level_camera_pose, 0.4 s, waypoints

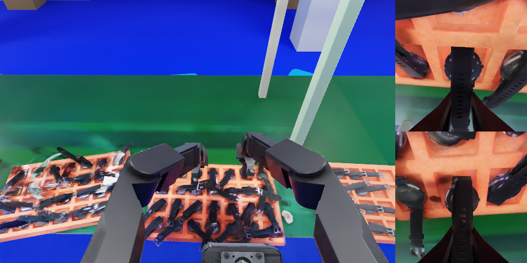R 194 840 645, -2 98 18, -100 -4 9, 19. L -10 856 649, 8 93 36, -100 6 5, 23. Camera 917, -1 71 70, 100 1 0
R548710411498598518400496509019 L498714412508593536400506505023

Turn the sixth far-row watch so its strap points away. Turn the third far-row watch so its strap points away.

R549713411498599517401497510007 L498715412507593536400506505009
